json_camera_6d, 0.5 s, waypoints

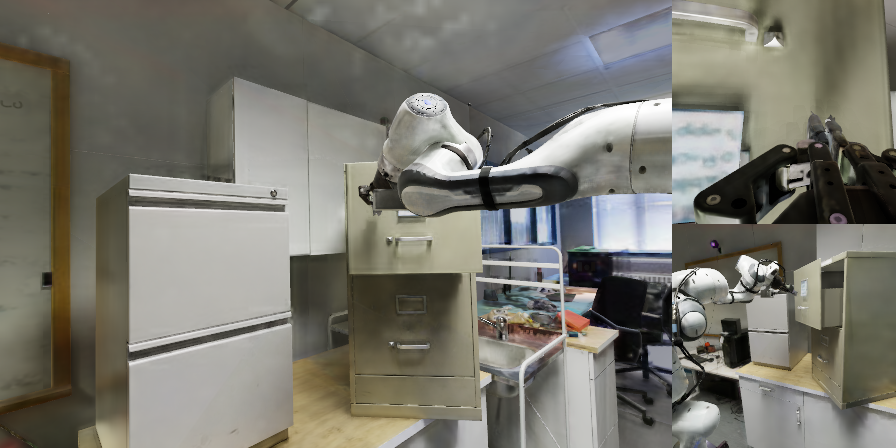R 106 -34 866, -14 47 87, -99 -1 -15, 8. Camera 552, -3 -100 3
{"arm": {"position": [0.106, -0.034, 0.866], "rotation": [0.063, 0.883, -0.466, -0.989, -0.009, -0.150], "gripper": 0.008}}

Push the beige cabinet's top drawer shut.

{"arm": {"position": [0.121, -0.028, 0.961], "rotation": [0.070, 0.890, -0.451, -0.994, 0.026, -0.102], "gripper": 0.009}}
